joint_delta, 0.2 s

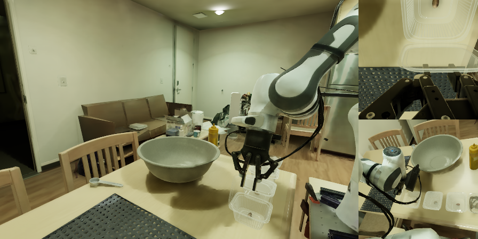R joints 22 -18 7 -164 46 150 -98, 321 217 147, 1 37 -93, -100 1 -1, 30. Camera 229 747 463, 54 -81 -23, -83 -56 2

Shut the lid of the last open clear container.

R491533449473539520386499
